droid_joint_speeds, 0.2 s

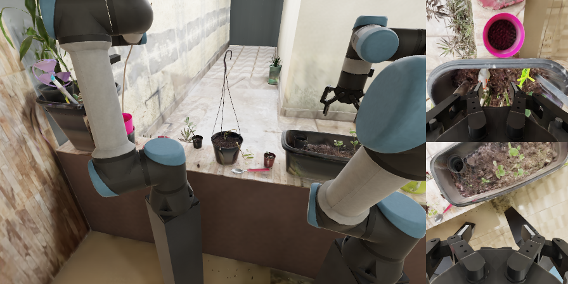R joints -204 -117 116 -88 -91 18, 300 -196 355, -2 -1 -100, -34 -94 1, 85. L joints -197 -75 92 -114 -80 125, 370 837 337, -1 21 -98, -100 -7 0, 48. Camera -499 12 712, 80 25 -55, 29 -96 0

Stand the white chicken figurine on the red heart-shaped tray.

[0.00, 0.00, 0.00, 0.00, 0.00, 0.00, 0.00, -0.02, 0.10, -0.02, -0.07, 0.00, -0.02, 0.44]
